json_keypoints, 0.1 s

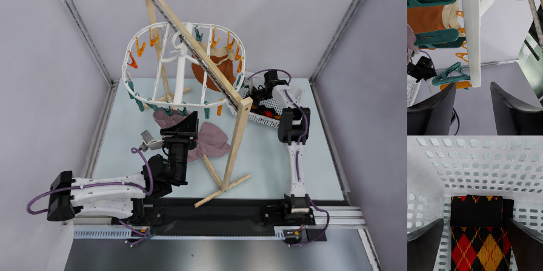R 557 -172 36, 21 77 -60, 95 -30 -4, 85. L 210 63 404, 98 -5 18, -18 1 98, 47. Camera -185 19 967, 51 2 -86, 1 -100 -2
{"right": {"points": [531.7, -264.3, 108.5, 507.2, -156.4, 38.2, 607.7, -188.0, 33.8]}, "left": {"points": [92.1, 69.4, 382.7, 203.9, 63.4, 437.5, 216.0, 62.7, 371.3]}}

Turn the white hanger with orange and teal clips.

{"right": {"points": [529.1, -263.1, 105.7, 506.1, -155.2, 34.9, 606.5, -187.1, 32.1]}, "left": {"points": [92.1, 69.1, 382.8, 204.0, 63.3, 437.2, 216.0, 62.6, 371.9]}}
